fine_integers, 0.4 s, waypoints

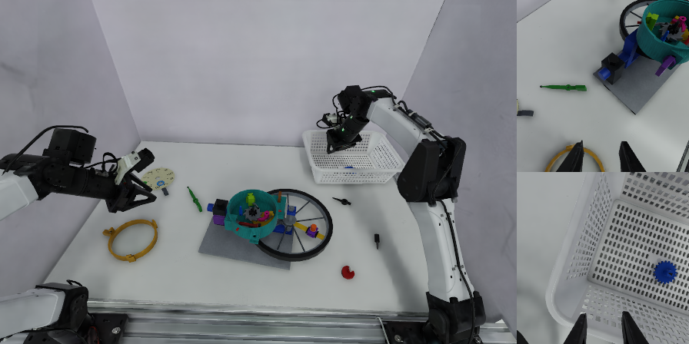R 531 -251 161, 37 14 -92, 38 -92 1, 30. L 247 282 211, 44 -60 -67, -81 -59 -1, 25. Camera -174 11 666, 75 0 -66, 2 -100 2
53071,-25106,16148,-29570,-5885,-6161,3011,24750,28193,21126,22988,-11790,10184,2479

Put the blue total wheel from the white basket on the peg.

57209,-35572,9581,-30319,-3541,-5853,2937,24735,28186,21109,22976,-11810,10184,2408
